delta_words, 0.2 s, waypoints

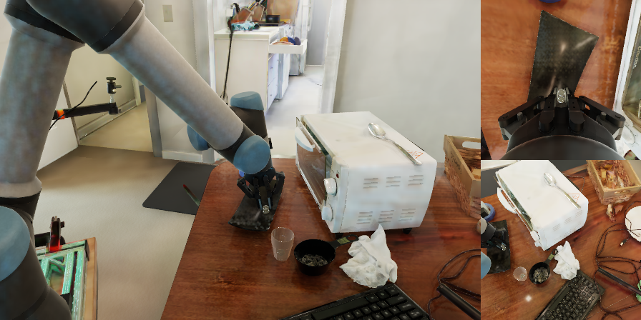R 62 512 752, 17 98 -6, 98 -17 0, 16. Camera 542, 0 45 89, 100 1 0

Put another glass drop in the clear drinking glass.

R left 2 up 39 near 22 ccw 5 tipleft 3 close 16
